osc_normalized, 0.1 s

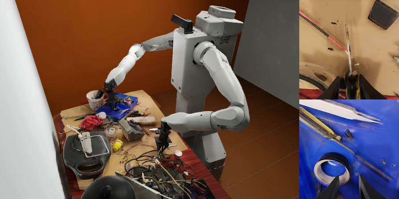R 582 -202 53, -6 10 -99, 76 65 1, 27. L 387 326 23, 22 10 -97, -97 8 -21, 27. Camera 802 1265 1134, -28 -78 -56, -94 34 0

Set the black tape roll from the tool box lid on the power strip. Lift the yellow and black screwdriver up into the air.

[0.002, 0.000, -0.006, 0.000, 0.000, 0.000, 0.45, 0.000, -0.001, -0.005, 0.000, 0.000, 0.000, 0.44]
